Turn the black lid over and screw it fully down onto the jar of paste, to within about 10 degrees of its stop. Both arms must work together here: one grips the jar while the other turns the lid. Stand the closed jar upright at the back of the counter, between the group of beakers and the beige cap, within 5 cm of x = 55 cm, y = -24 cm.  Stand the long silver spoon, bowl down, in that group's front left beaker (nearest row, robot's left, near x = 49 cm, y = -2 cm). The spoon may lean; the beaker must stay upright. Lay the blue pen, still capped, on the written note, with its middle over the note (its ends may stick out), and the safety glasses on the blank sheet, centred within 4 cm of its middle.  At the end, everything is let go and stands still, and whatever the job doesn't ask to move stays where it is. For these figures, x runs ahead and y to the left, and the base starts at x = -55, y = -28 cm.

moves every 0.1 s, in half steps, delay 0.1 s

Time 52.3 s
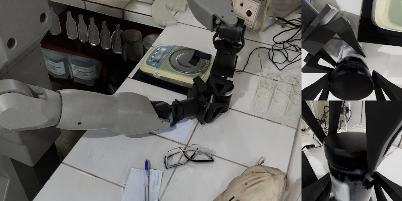C545 R553711463591508540540499409062e408663412 L550701463499600500541500591064e494617551 E500559

L505490502501514497500e518468500
L504492500e518468500
L509488496
L510488497
R501498497 L506492499
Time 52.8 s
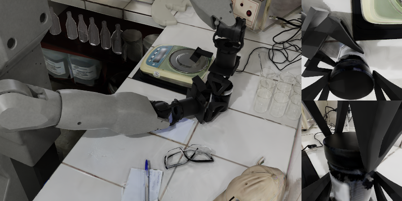C545 R552711463591508541541499409062e408663412 L550702464499600501547500588064e496614551 E500559

R501498497 L505492497
R501498497 L506492499
R501498497 L506492499
L505492497
L504494498
L504494498
L504494500
L504494498
L502494499
L502494499
L502496499
L502496499
L502496499
L502496499
L502496499
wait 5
R500498500500500500528 L500496500500498500490
R500498500500500500528
R499498498500500500525
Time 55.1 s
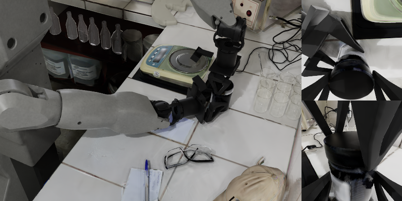C545 R552713464591509541541499409084e408663412 L552700463501600500546499589064e496614551 E500559

R506486495501502497506 L490504503
R507486497 L485512505
R507488497 L487512506
R505490496 L491506504
R489492492 L495502503
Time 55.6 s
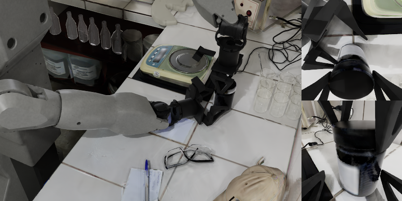C545 R552713464591509541541500409089e406664411 L552700463501600500546500589063e496613551 E500559

R476492487
R450490471501502502500 L500494500
R430492456 L500492500e517466498
R427474436500512518481e401524433 L505480493e523458498
R437454421501520530481e401518439 L515460486499496498490
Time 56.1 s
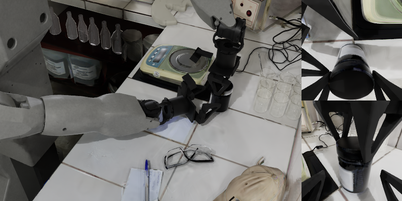C545 R541709458592513538538502408080e395667404 L549701463499600502548499588064e498612550 E500559

R453444416499522540491 L541456465497484499490
R470454433500518536500 L537470471498486496490
R474464437499516540500 L544478463500484496490e527480460
R477478449499514534500 L519486466500490500490e524478471
R465488428489508550500 L544484443497480499490
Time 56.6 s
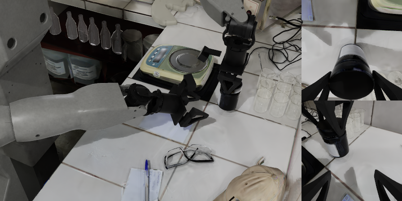C545 R534698440587543523521510403070e384669395 L555697458498600502536499593063e503608543 E500559

R452502392481506576500 L573484425498468496490
R451500371471502587500 L585488414498462496490
R456486359465498588500e660372220 L578488400496462497490
R464482375466490576500e672346208 L567494403496466500490
R459488373465488575500e673326219 L564498416499470498490
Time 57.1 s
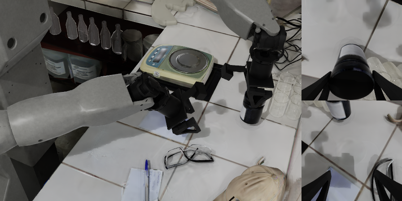C545 R528700429566574517515510402070e390665383 L574696441499600501506499600063e508610523 E500559

R455496375466490568500e654330248 L546508440499482498490
R458500376467492560500e635336275 L531514458500492500490
R461500379469496551500e619344300 L512514474
R467500385472498543500e604354325 L509512491
R471500394475500536500e590364350 L505504502
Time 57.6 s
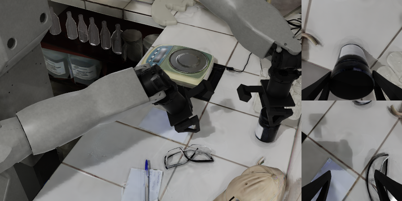C545 R525699426551584515518507402070e404654363 L580700430499600500497500600063e509613505 E500559

R478500404480502527500e577376374 L504502503
R485496418484502521500e558400403
R494492432486504513500e540426432 Le504490503
R504488449492504506500e522452458 Le504488503
R513484472 L503494501
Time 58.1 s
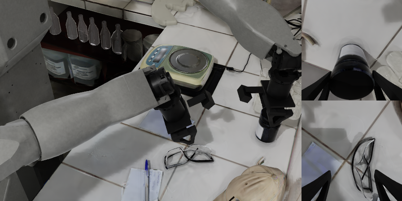C545 R521701414539592507518500402070e413641348 L580702431499600502498498600063e509613505 E500559

R507492492 L505490497
R497502504 L504492498
L501496497
hold
R501496502
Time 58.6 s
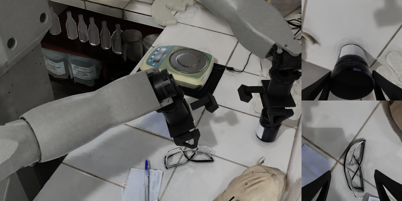C545 R522700413540591506517499401070e413639346 L581700431500600501498499600063e509612505 E500559

R500496500
hold
hold
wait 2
R500510500 L500498500500500500506
R502522499
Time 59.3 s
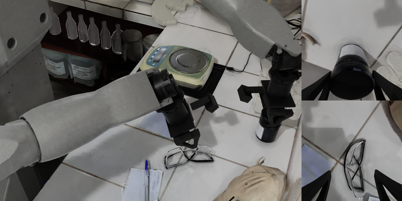C545 R523700413541591507517500401070e414638346 L580701431500600501498499600063e509612505 E500559

R502546499498502501500e516484497
R499562503e521484501
R504554498
R518530491498504496500
R509526496
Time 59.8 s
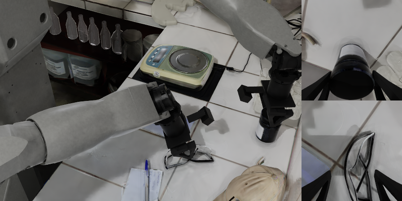C545 R522714413540591506516499401070e416638347 L580701431500600501498499600064e509612505 E500559

R501528502e515486499
R497522504e518482496
R502510499
R511496495499500498495 L500496500500500500522e505488502
R505496497499500498495 L500496500500500500522e504488503
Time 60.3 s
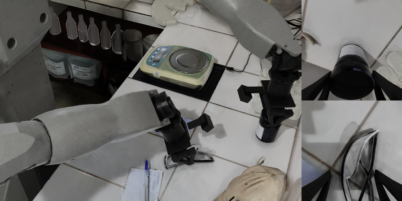C545 R522719413540592506515499401068e418637348 L580701431499600501498499600072e509612505 E500559

R504494500500500500492 L504492500499498498513
R504494498500500500492
R502494499500500500492 L495504504
R502494499500500500492 L497504504
R502494499500500500492 L497502504
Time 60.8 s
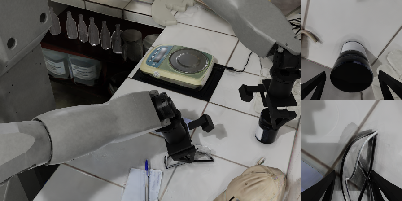C545 R522719413540591506515499401052e418637348 L581700430500600500497500600084e510611505 E500559

R502496499500500500492
R502496499500500500492
R502496499500500500492
R500496500500500500495
R500498500500500500495
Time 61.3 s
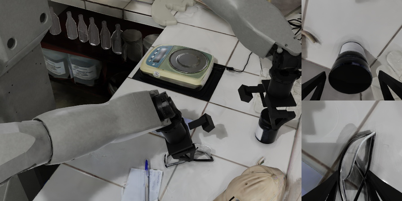C545 R522719413540591506515499401045e418637348 L581700431500600500497500600084e510610506 E500559

R500488500500500500506 L500486500
R500478500 L500476500
R500460504506494488500 L500452504
R499446507510488480500e481472456 L502428508
R493452508517474463500e458470440 L498414528
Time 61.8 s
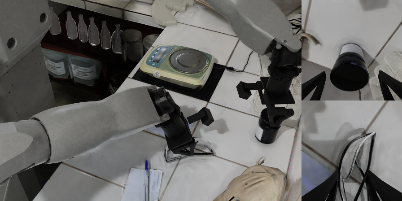C545 R522712417546588513520503402045e416635344 L579694431499600501497499600084e511608511 E500559

R492458511524462448500 L496410546
R481474511524452448500 L488416572
R473488513519444453500 L484420586
R482488518512436456500e467504487 L484424586
R494484521508432456500e483514506 L484426577
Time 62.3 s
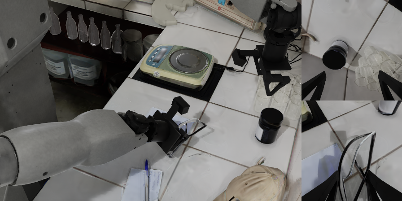C545 R517706425560557557567502426045e408630334 L574676447499600501497499600084e511600530 E500559

R491492527502430463500 L490444554
R476510534494426470500 L495462531
R484502536487422473500e550502534 L500480513
R502482537482422473500e558504545 L496490497
R505482538480428477500 L499492494
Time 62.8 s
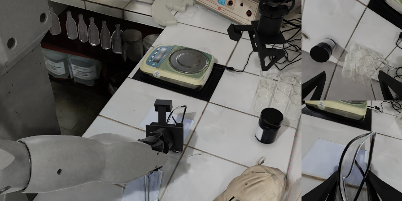C545 R514705431523549584596476487045e415630339 L573669456500600501496499600084e509596541 E500559

R487496542472424483500 L502492495
R487500537464424486500e580484559 L503492496
R503490534462426485500e576490570 L503492496
R504496540460432486500 L502492495
R490512538453430490500 L501494497
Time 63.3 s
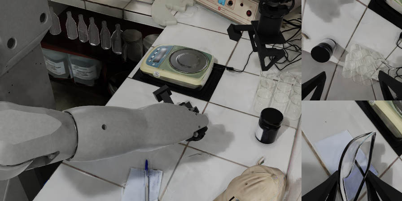C545 R510708437478575562578475558045e433627353 L573668456500600501496499600084e509596541 E500559

R492512535452436492500e562494586 L499494498
R501510533454442491500e547508593 L500496500
R499520534471464494500
R485540525479476499500
R491536509491488500500e487536542
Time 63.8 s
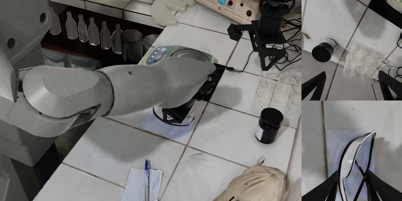C545 R508713445464591520544498590045e445626370 L573668456500600500496500600084e509596541 E500559

R500526496e475542527
R490522503
R484522499
R494506501
hold
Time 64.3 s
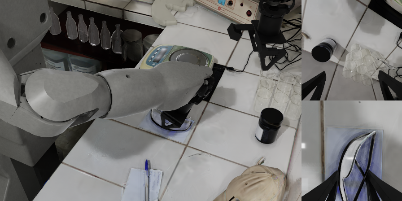C545 R507718443463591517543500590045e444631375 L573668456500600500496500600084e509596541 E500559

Re495506503
Re495506503
hold
R494504501
hold
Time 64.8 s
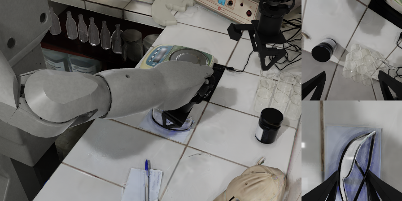C545 R508718443464592518543499590045e443632375 L573668456500600500496500600084e509595541 E500559

hold
hold
hold
hold
R500496500500500500526
R502496499500500500526
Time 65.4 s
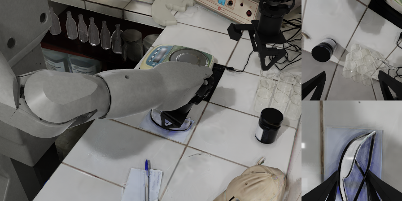C545 R507718444464592518543499590054e443632375 L573668456500600500496500600084e509595541 E500559

R500496500500500500516
hold
hold
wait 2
R500488500
R500478500
